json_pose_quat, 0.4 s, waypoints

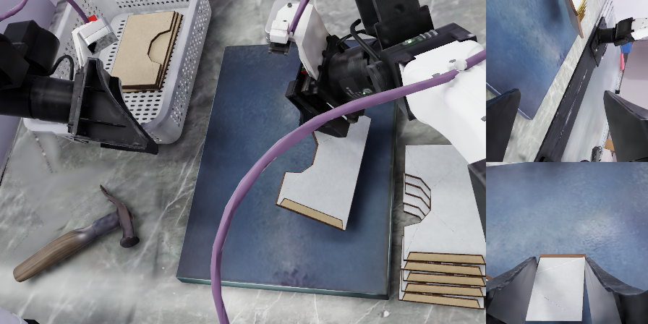R 365 -42 128, 18 85 -50, 98 -18 4, 49. L 295 165 173, 2 -93 -37, -37 -35 86, 85. Camera -19 -189 717, 43 33 -84, 13 -95 -30
{"right": {"position": [0.365, -0.042, 0.128], "rotation": [0.306, -0.659, -0.563, -0.395], "gripper": 0.049}, "left": {"position": [0.295, 0.165, 0.173], "rotation": [0.549, 0.815, -0.149, 0.114], "gripper": 0.085}}

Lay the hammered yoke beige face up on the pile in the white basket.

{"right": {"position": [0.365, -0.043, 0.194], "rotation": [0.359, -0.605, -0.489, -0.516], "gripper": 0.007}, "left": {"position": [0.323, 0.109, 0.190], "rotation": [0.625, 0.774, -0.051, 0.089], "gripper": 0.086}}
